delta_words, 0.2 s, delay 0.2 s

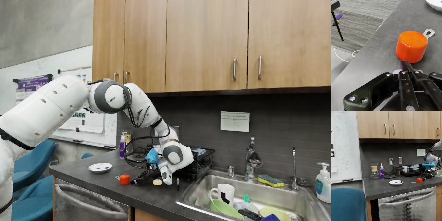R -162 373 847, -88 47 10, 11 -1 99, 0. Camera 517, 0 0 100, 100 -2 0

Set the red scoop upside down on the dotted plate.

R left 4 up 4 away 5 cw 2 tipleft 2 open 43
